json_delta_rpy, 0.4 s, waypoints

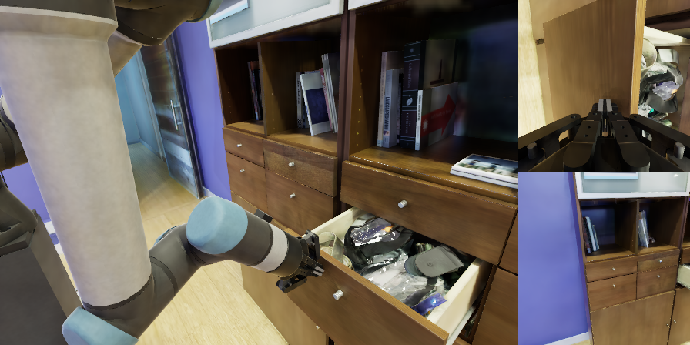R 506 -289 196, 71 0 -71, 71 0 71, 1. Camera 201 -578 587, 51 78 -37, 82 -57 -9

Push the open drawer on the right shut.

{"arm": {"position": {"x": 36.0, "y": -0.8, "z": -0.6}, "rotation": {"roll": 0.1, "pitch": 0.4, "yaw": 0.4}, "grip": 0.00}}
